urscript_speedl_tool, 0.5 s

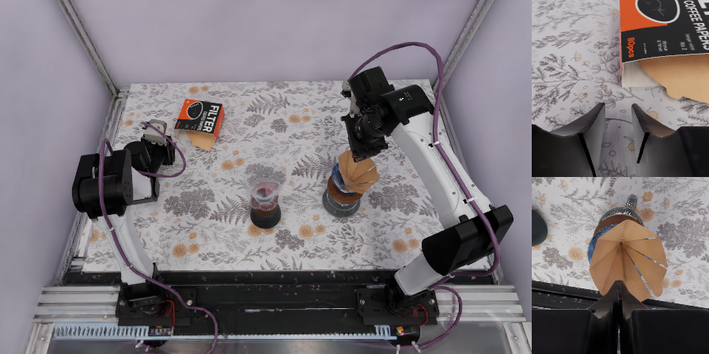R 202 705 471, -9 92 38, 98 1 20, 0. L -325 911 665, 17 23 96, 98 6 -19, 29. Camera 953, -1 86 51, 100 2 0

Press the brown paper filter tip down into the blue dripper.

speedl(in_tool([-0.039, 0.000, 0.110, 0.00, -0.02, 0.00]), a=5) # right
rq_move(255) # right
speedl(in_tool([-0.005, 0.003, 0.096, -0.02, 0.01, 0.01]), a=5) # left
rq_move(170) # left
